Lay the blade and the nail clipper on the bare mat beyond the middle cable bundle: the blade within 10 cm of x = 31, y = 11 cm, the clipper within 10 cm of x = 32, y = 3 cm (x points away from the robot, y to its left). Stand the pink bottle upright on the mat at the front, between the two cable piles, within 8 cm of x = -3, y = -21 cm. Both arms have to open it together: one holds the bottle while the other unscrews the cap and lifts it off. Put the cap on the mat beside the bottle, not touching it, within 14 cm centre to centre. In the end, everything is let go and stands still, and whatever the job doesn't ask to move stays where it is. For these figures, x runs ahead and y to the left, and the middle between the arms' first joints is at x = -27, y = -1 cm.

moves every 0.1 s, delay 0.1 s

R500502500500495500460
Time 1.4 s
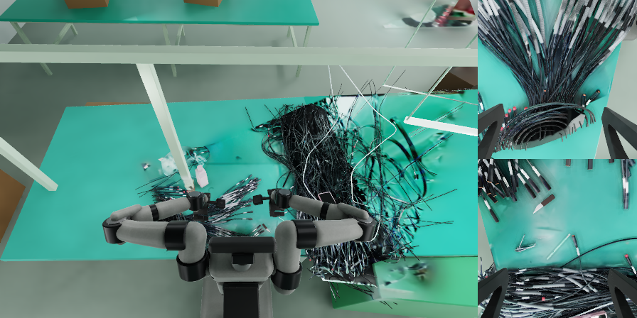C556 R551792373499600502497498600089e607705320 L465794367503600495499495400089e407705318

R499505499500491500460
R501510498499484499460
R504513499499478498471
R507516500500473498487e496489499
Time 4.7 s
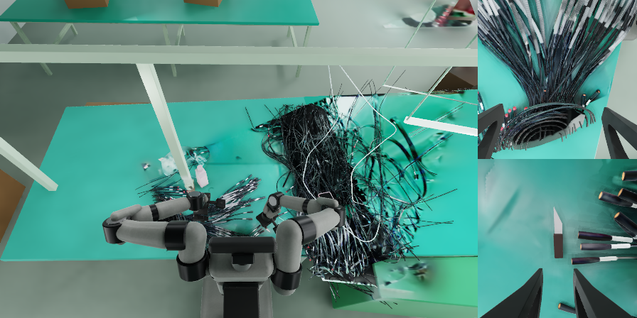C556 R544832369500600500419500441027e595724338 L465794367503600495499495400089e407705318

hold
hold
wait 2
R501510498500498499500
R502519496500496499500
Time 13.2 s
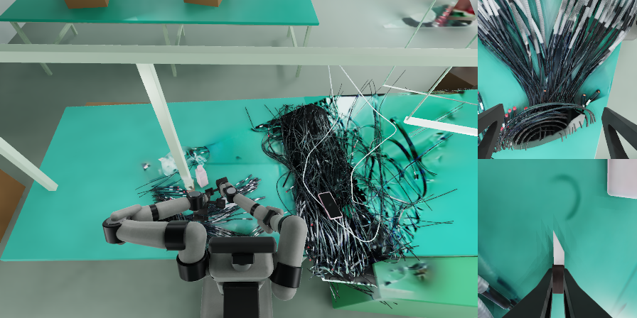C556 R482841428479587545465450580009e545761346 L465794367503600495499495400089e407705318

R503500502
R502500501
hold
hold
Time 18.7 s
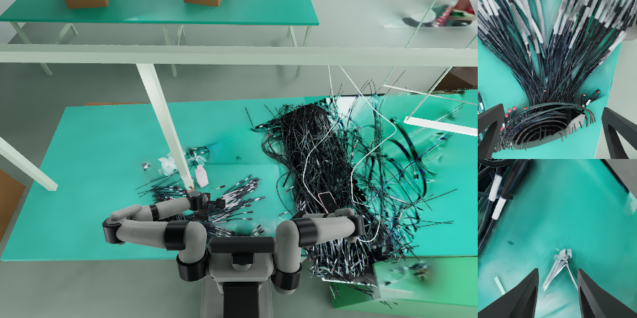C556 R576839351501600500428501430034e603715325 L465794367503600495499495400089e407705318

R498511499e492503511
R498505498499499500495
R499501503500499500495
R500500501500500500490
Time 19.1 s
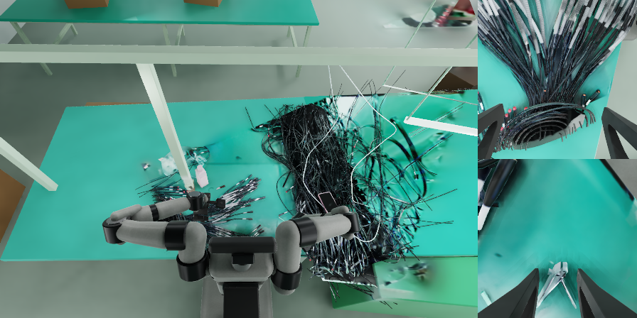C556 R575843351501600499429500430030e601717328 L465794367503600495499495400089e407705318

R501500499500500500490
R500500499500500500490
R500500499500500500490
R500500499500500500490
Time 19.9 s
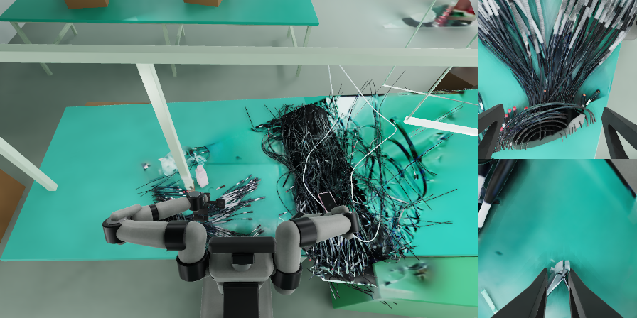C556 R575843351501600499429500430019e601717328 L465794367503600495499495400089e407705318

R499500499500500501505
hold
hold
hold
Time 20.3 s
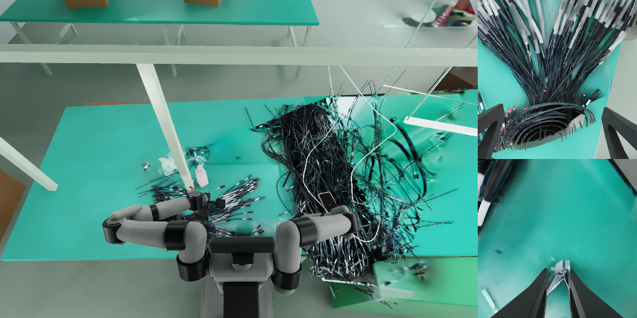C556 R575843351500600500429500430019e602715328 L465794367503600495499495400089e407705318

R498491501500504501500
R496482503500507503500
R488466510502514506500
R476455517503519509500
R464461533503524510500
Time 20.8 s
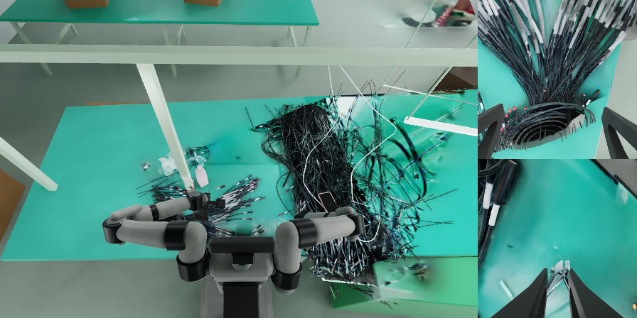C556 R574835352496600500419496442019e603712326 L465794367503600495499495400089e407705318

R458473544503526510500
R446486549503526512500
R442495548503527513500
R444502546501528512500
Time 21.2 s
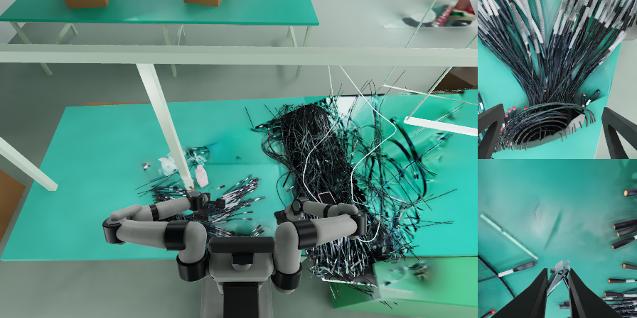C556 R555824373480597511403482481019e603711327 L465794367503600495499495400089e407705318

R453504548501529510500
R457504552502529509500
R455503551501529510500
R453503550501529511500
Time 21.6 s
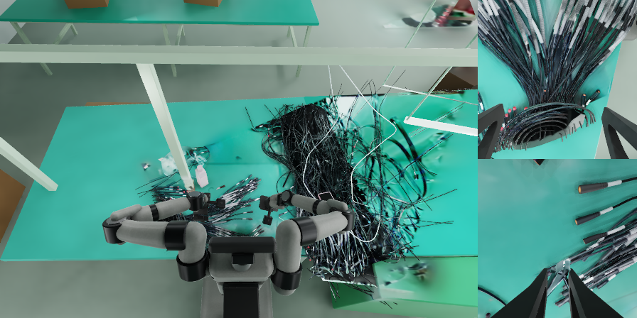C556 R536824394472593523408468520019e597722335 L465794367503600495499495400089e407705318

R453504550501529511500
R452505548501529510500
R451504548501529511500
R449503548501529511500
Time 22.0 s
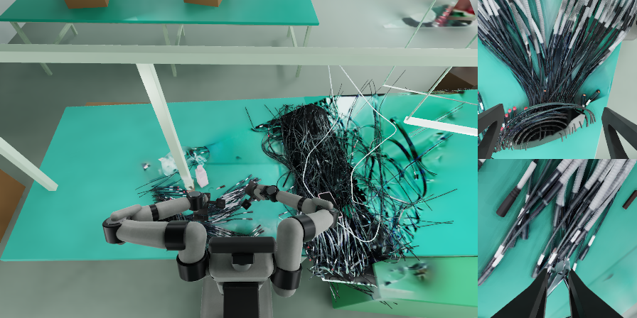C556 R518824416471587539430453554018e586737342 L465794367503600495499495400089e407705318

R450504549500529511500
R450508545500526511500
R450511543500524511500
R460523531500513506500
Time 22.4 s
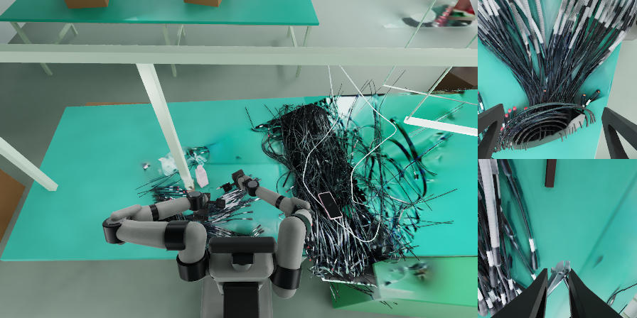C556 R501826436477583551463445574018e566749348 L465794367503600495499495400089e407705318

R468529522500504502500
R479529511
R487525506
R490518501
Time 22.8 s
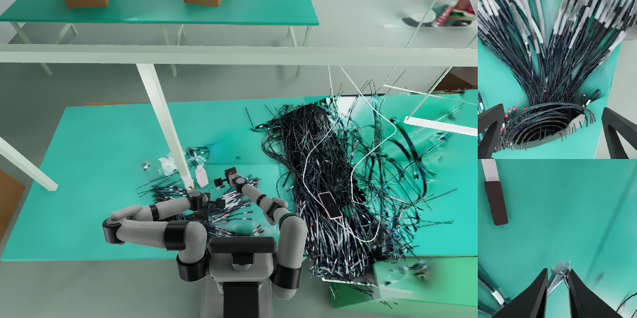C556 R494835443478583552467444576018e548753352 L465794367503600495499495400089e407705318

R492514498
R494508498
R498505498
R498502497
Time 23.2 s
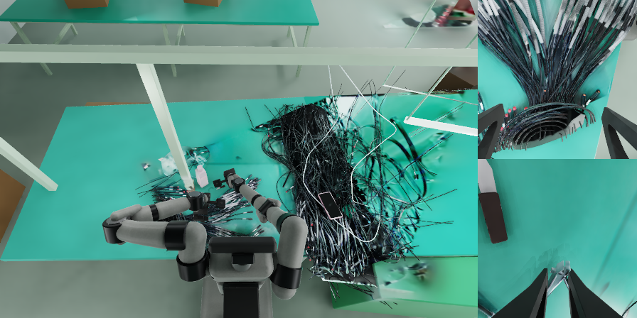C556 R492839444478583552467444575018e540752353 L465794367503600495499495400089e407705318

R499502498
R498501498
R499501499
hold
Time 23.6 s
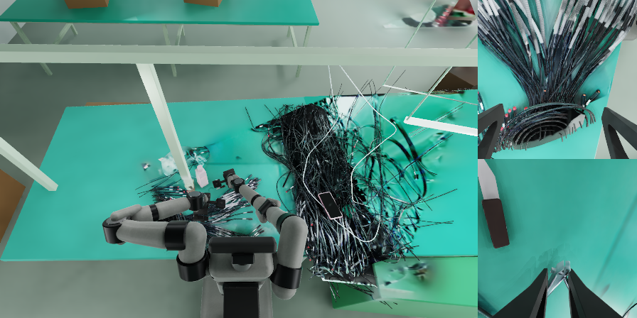C556 R491839443478583552467444576018e540752353 L465794367503600495499495400089e407705318

hold
R501502499499500500514
R501501500500500500513
R501501500500500500510
hold
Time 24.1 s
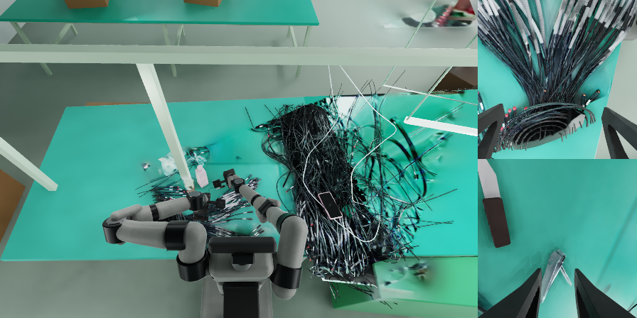C556 R491839443478583552467444576029e540752353 L465794367503600495499495400089e407705318

hold
hold
R501492497
R502483494
R512466490500500500500
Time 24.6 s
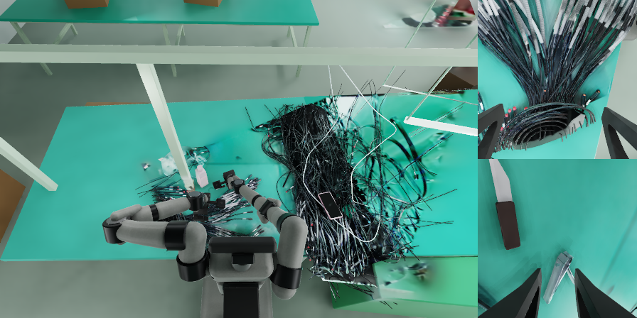C556 R492840439478584550466446577030e546751352 L465794367503600495499495400089e407705319

R520453487499500500500
R534456475495500499500 Le504490503
R547465465492502498500 Le505488503
R549466458491502497518 L499497505
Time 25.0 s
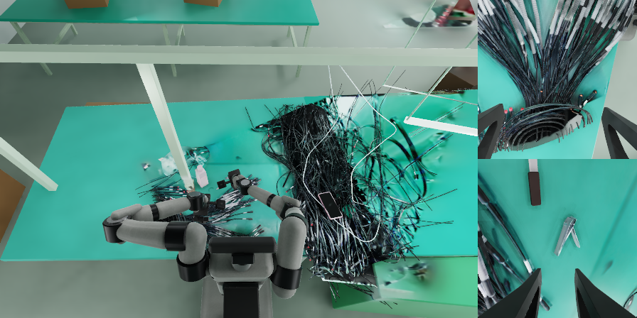C556 R502827433480587546467450580030e565748349 L465794366503600494500494400089e408704319

R542463453490501497518 L501498504
R534458451490501497511 L500502498
R530456450491501498500 L500501498
R528457448491501498500 L501502503501503502491e507491507
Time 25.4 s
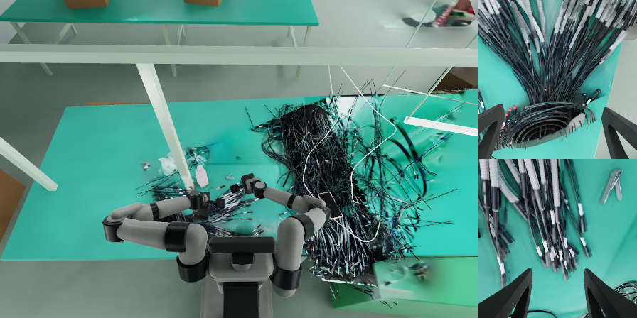C556 R521815415487593534468463587046e587735343 L465794367503600495499495400089e408703320

R531459446490501497500 L501503509503505505491e511492513
R531458446490501497500 L503503519507510510495
R530457446490501498500 L505504526510514514500
R530457446490501498500 L505509527510517518500
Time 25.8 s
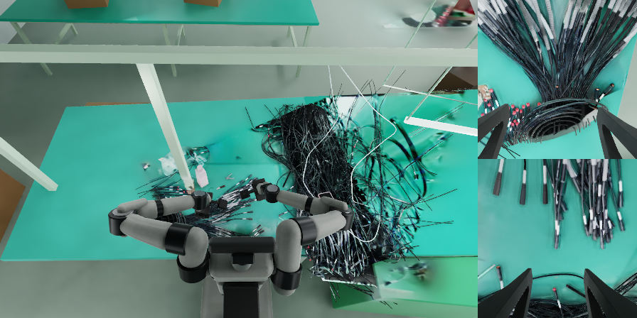C556 R535800396492597522469477592046e600718333 L465796372494600502489501401080e413701325

R530458445489501498500 L506509530511519520500
R526461448490501498500e509445456 L507508533512520520500
R523463451491501498500e503448455 L508508533513521520500
R516466461494500499500 L506508534513521521500
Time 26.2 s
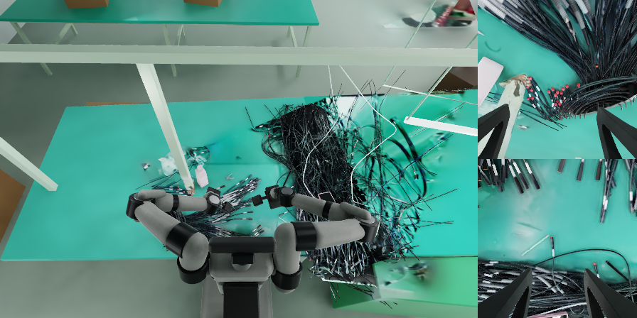C556 R550787376497600507473493596046e607699317 L467800384471593523461510408080e424703338

R511469469496499499500 L507509533512520521500
R504481473495499500500 L507508534513520521500
R498487476496499501500 L506508534513520521500
R493491486498498501500e494487489 L503508530511518519500
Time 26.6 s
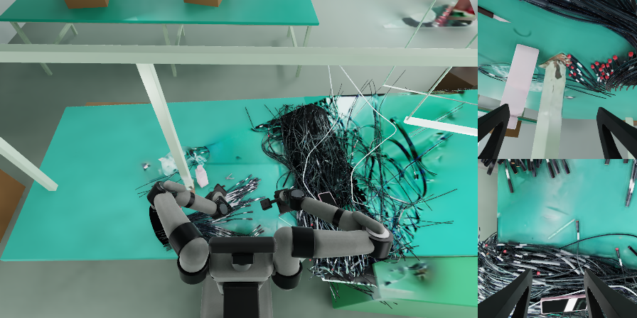C556 R559778367501600502476498597046e607688304 L468805399455573552431508428080e441705349

R489494489498497502500e493489495 L502506528510516517500
R494495501 L500505521509512514500
R501495506 L499505517507509511500
L496510520503505506500e498517501
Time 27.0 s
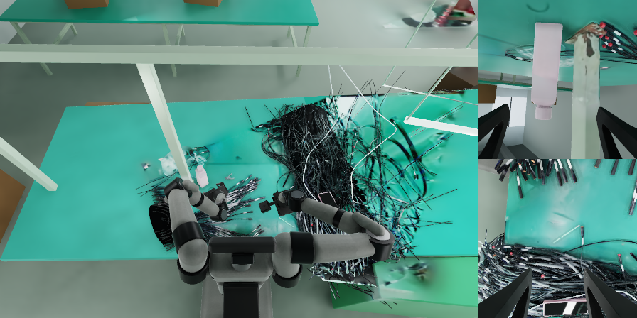C556 R555777364499600500472500596046e605685302 L469807409454556569417501444080e450710353

L492513527e489520499
L482515528
Re494492500 L477517526
Re493491501 L485514519
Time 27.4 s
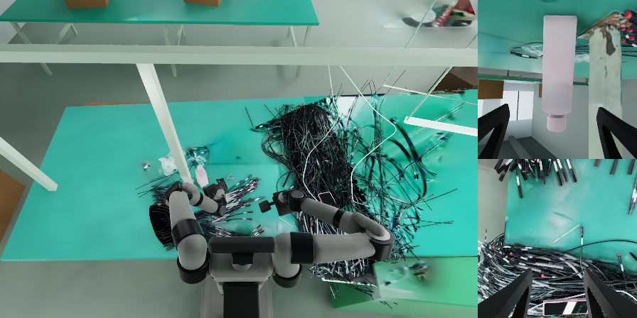C556 R555777362498600498473501596046e605685302 L466812420454554570416500445080e449716354

R501497505 L489510513
R501498505 L492506505e492508498
R501503497 L495503501e493505498
R500503497 L494501499
